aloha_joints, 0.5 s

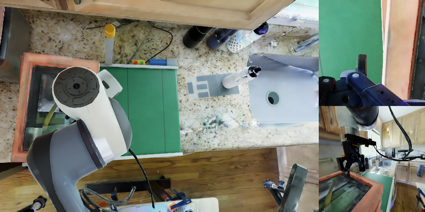R joints 13 4 12 -110 0 114 28, 523 244 247, -3 0 -100, 7 100 0, 71. Camera 452 199 934, 13 -25 -96, -4 -97 24
[0.233, 0.075, 0.202, -1.920, 0.004, 1.997, 0.491, 0.81]

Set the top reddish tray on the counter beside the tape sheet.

[0.237, 0.097, 0.205, -1.926, -0.016, 2.048, 0.515, 0.82]
